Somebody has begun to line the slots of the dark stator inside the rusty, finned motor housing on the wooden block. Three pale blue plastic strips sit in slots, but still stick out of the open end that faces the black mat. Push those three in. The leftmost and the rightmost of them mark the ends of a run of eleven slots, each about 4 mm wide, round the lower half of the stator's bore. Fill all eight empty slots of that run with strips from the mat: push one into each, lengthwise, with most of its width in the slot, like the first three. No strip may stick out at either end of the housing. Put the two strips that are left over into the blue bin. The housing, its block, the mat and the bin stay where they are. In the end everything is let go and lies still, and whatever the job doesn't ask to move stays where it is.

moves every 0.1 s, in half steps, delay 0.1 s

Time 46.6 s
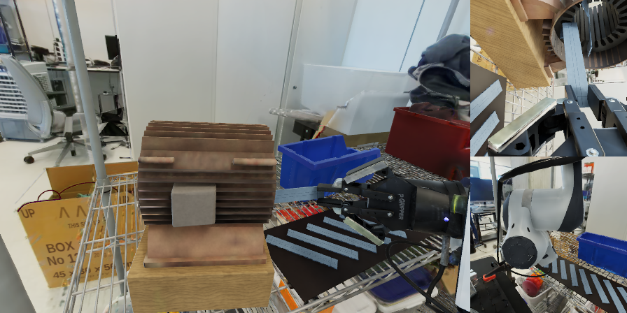C525 R541556332415524547487404525021e616427269

R485500500
R487502501
R487502501
R487502501
R487502501
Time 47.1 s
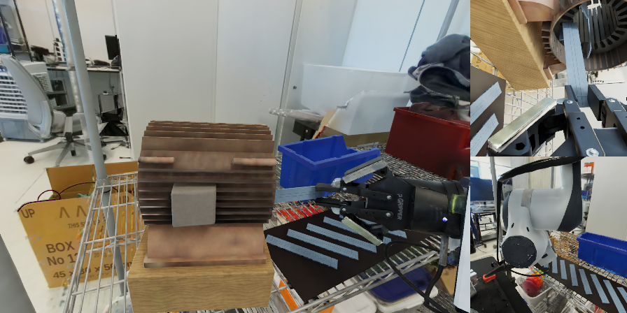C525 R540556332415524547487404525021e616427269

R489502500
R489502500
R488502498
R488500498
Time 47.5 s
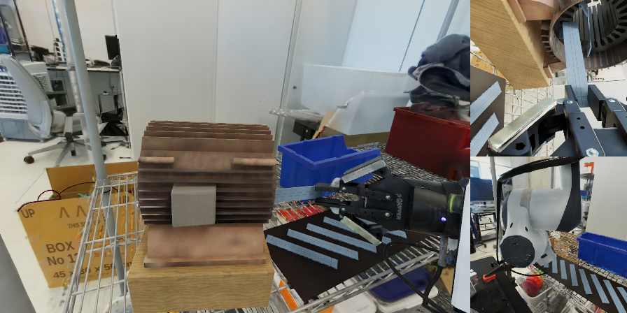C525 R540556333416524548488404526021e616427269

R488500498
R490500498
R490500498
R495502498
R502502499
R507502501
R512504502
R519504503
R519504503
R519504503
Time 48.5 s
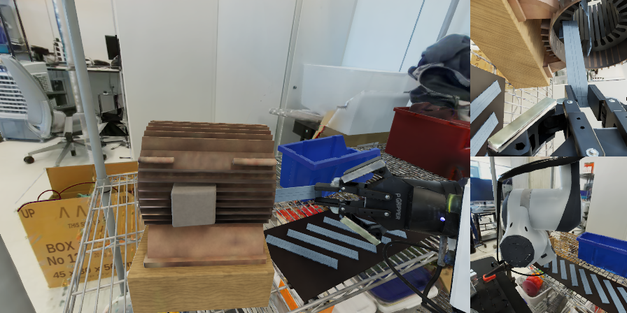C525 R540556333416524549487404525021e616427269

R519504503
R519504503
R519504503
R518504506
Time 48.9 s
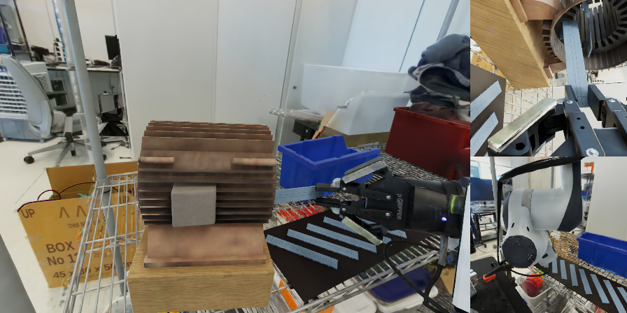C525 R540556333415524547487404524021e616427269

R513502505
R508500503
R503498503
hold
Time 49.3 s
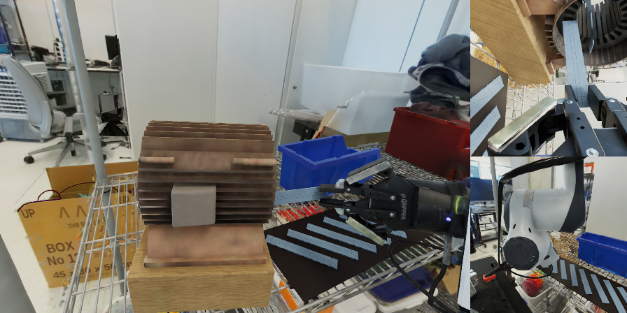C525 R543557333415525547486404524021e616427269

hold
hold
hold
R492498501
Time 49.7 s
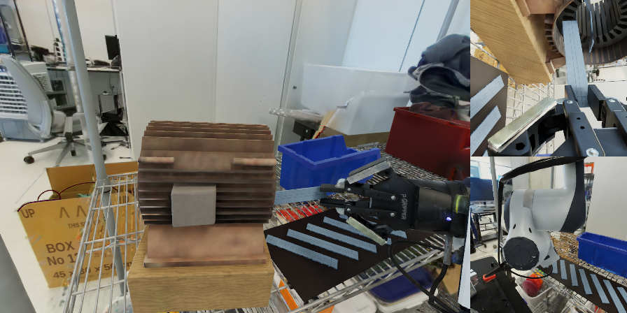C525 R543557333415525547486404525021e616427269

R486496502
R486496502
R487496501
R490498502
R492500501
R494500501
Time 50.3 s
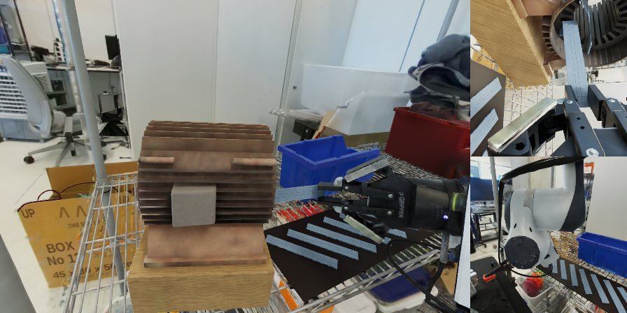C525 R542556333415524547487404525021e616428269

R494502501
R496502500
R496502502
hold
hold
